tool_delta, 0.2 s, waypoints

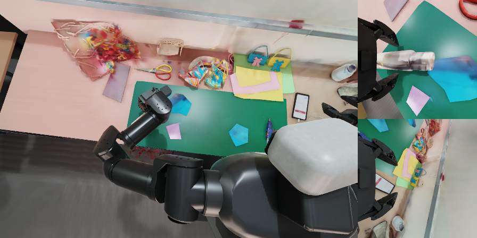R 707 734 248, -26 57 78, 94 -3 34, 92. L -175 936 208, -17 98 -13, 64 1 -77, 92. Camera 975, 0 98 20, 100 0 0

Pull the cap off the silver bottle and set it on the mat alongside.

L506502524500500500437
